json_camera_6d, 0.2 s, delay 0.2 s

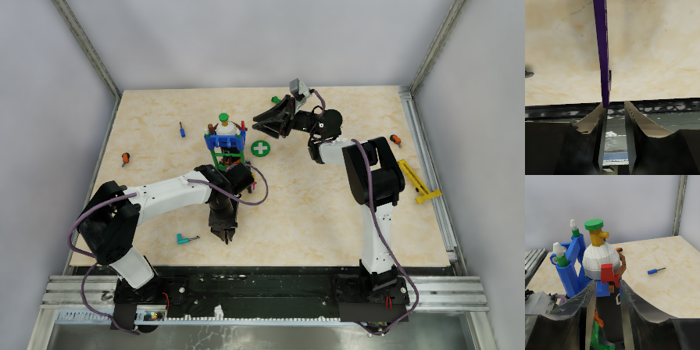R -14 -151 896, -97 -19 -15, 6 -80 59, 24. L -103 177 934, 8 54 84, 100 0 -9, 19. Camera 946, -4 -49 -87
{"right": {"position": [-0.014, -0.151, 0.896], "rotation": [0.231, -0.568, -0.790, 0.062, -0.802, 0.595], "gripper": 0.024}, "left": {"position": [-0.103, 0.177, 0.934], "rotation": [0.053, -0.843, 0.536, 0.996, 0.003, -0.093], "gripper": 0.019}}

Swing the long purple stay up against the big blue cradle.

{"right": {"position": [-0.014, -0.151, 0.896], "rotation": [0.229, -0.569, -0.790, 0.060, -0.801, 0.595], "gripper": 0.022}, "left": {"position": [-0.111, 0.187, 0.961], "rotation": [0.045, -0.867, 0.496, 0.999, 0.023, -0.049], "gripper": 0.019}}
